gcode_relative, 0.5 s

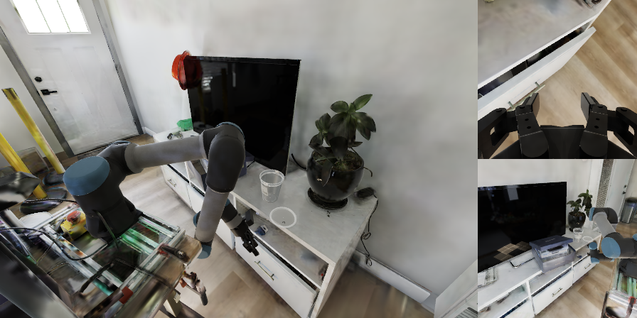R 413 305 381, 60 1 -80, 46 -82 33, 52. Camera 641 -186 1200, -43 73 -52, 88 48 -5

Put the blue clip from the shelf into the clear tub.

G91 G1 X-26.3 Y75.8 Z-25.5 A18.1 B-7.3 C9.2 S51.7
